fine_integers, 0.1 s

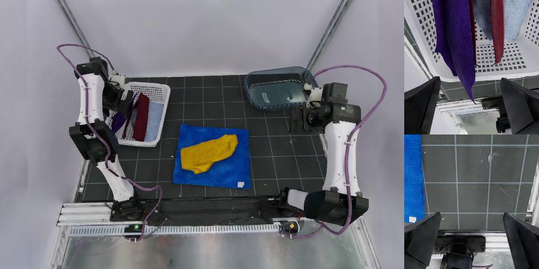R 239 -353 240, 49 0 -87, 0 -100 1, 86. L 364 379 193, 16 -5 -99, -21 -98 2, 83. Camera -179 24 954, 50 0 -87, -2 -100 -1
23852,-35341,24039,30331,43,8008,8600,36387,37911,19292,30786,-3272,2570,8302

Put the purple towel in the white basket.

23838,-35335,24029,30339,63,7999,8600,36844,40921,18868,31024,-2346,2322,8419
